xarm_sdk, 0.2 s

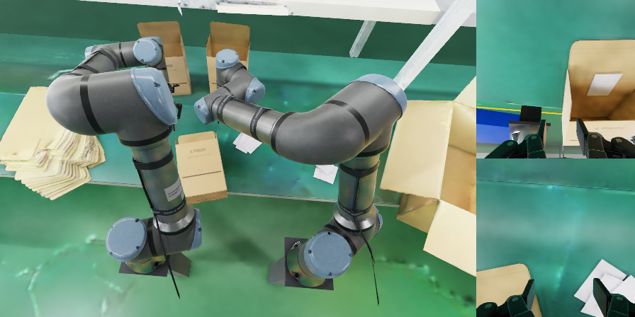R 523 48 75, -6 0 -100, 7 -100 -1, 71. L 435 270 118, -68 -18 -71, 26 -97 0, 40. Camera -120 -22 955, 47 1 -88, 7 -100 2
right.set_servo_cartesian([523.1, 48.0, 75.1, -179.6, 3.2, 4.3])
right.set_gripper_position(688)
left.set_servo_cartesian([434.9, 270.0, 118.0, -179.9, 44.7, 15.2])
left.set_gripper_position(389)

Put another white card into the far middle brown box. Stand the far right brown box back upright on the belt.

right.set_servo_cartesian([495.9, -48.7, 67.2, -176.4, 0.0, -21.7])
right.set_gripper_position(695)
left.set_servo_cartesian([438.9, 253.7, 118.0, -179.9, 44.8, 15.3])
